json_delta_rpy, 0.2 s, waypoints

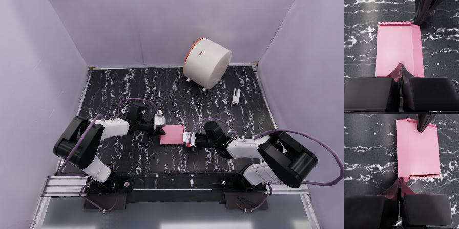R 197 -55 30, 19 84 -51, 94 -1 33, 0. L 243 61 45, 0 -88 -47, -100 -1 1, 0. Camera -127 16 856, 51 0 -86, -1 -100 0

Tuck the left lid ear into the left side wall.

{"right": {"position": {"x": 2.3, "y": 2.0, "z": 2.3}, "rotation": {"roll": 0.3, "pitch": -1.1, "yaw": 0.3}}, "left": {"position": {"x": -1.2, "y": 1.4, "z": -1.1}, "rotation": {"roll": 0.3, "pitch": 0.6, "yaw": -0.4}}}
